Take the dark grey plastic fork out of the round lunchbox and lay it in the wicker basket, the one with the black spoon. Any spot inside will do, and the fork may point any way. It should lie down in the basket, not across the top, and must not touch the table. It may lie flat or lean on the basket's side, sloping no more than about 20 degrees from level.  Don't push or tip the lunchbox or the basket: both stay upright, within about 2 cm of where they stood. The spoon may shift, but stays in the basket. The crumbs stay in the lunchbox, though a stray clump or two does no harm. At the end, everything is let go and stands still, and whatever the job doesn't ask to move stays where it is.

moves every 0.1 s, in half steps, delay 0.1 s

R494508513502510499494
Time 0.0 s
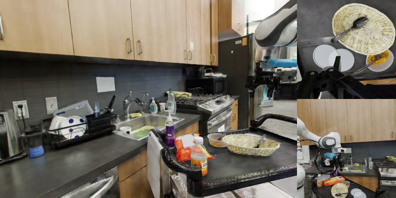C507 R631526429495599509401496489088e650433307

R489516528504520500494
R477536558509540499489
R466554583512558497494
R460574604513570495489
R457588612513576495494
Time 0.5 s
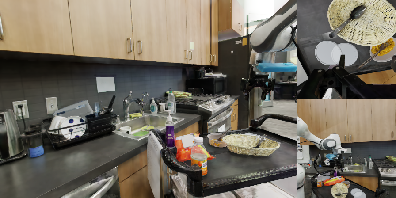C507 R628530436498599515400496508075e647430314

R459598618512578493489
R461600621511580491494
R465606624510580489488
R463604618508576490494
R471582595507556496495
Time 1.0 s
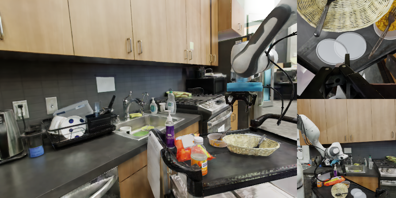C507 R621547453514597522416500554059e635424340

R473582586507554496494
R477582582507556496494
R481572570506550494489
R485562556504540495494
R491540543502526496494
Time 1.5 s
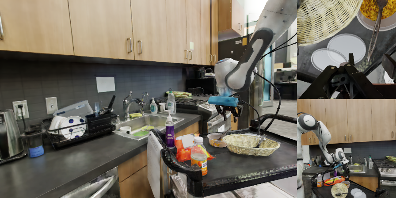C507 R616562465524595519438500578048e634427366

R497518530502516496500
R500502519501508497500
R501494513501504497500
R503492510
R502494508
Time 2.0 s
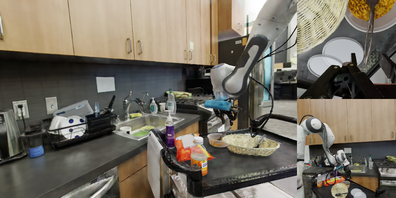C507 R615566469525595518444499583044e635430374

R503496505
R502498503
hold
hold
hold
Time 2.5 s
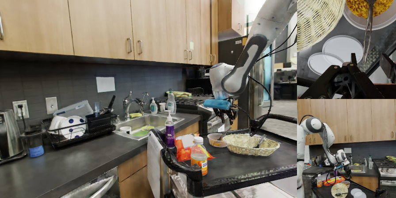C507 R615565469527595518445500583044e635430375

R509508511500502500490
R516512519500504500490
R518536522500504500491
R518560522500506500500
R512574516
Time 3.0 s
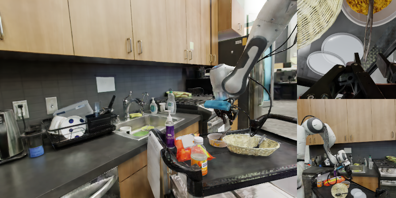C507 R618568471529594518446500584034e635432378

R503578512
R495562510
R491546508
R488524507
R490510506
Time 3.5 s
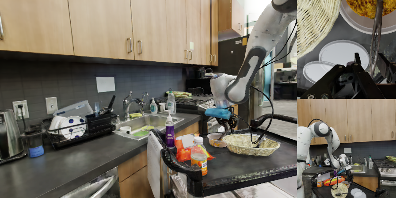C507 R619579472529594516448502585033e637436387

R490502506
R493500504
R493500504
R496500500
hold
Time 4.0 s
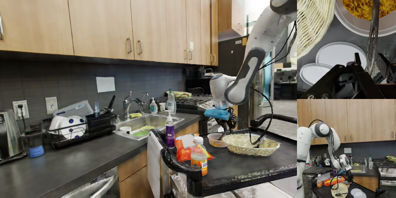C507 R618579473528594517448501585033e637436388

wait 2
R501500495
R501500495
R501500495
R501500495
hold
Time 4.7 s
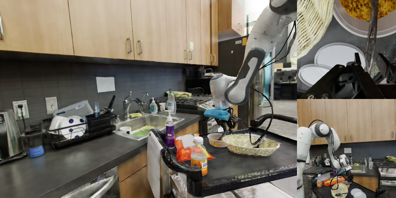C507 R618580473528595517447500585033e636437388

hold
hold
hold
hold
R501496502500500500467
R501496502500500500467
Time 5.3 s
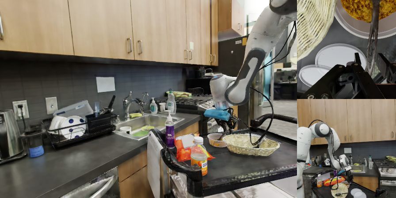C507 R618580473528595517447500585032e636436388

R501496502500500500470
R501494502500500500480
R507488503500500500489
R510480505500500500490
R516458504498500504490
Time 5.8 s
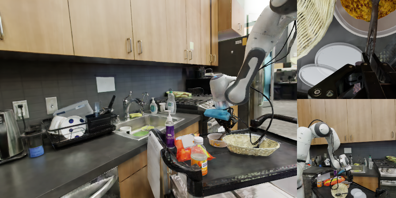C507 R618579473528594517448500585011e636436387

R521436504493502509490
R524422481489518516490
R522414459486536520490
R525426417486554520490
R526438384486566520490
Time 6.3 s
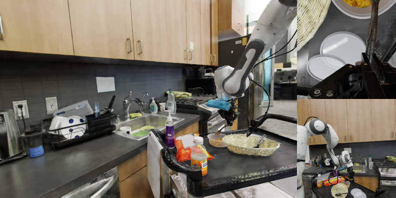C507 R622568473521597512460497592011e637432379

R532462350490572515490
R537480333493576511490
R544496317496576505490
R548506312497574502490
R552512322498568501490
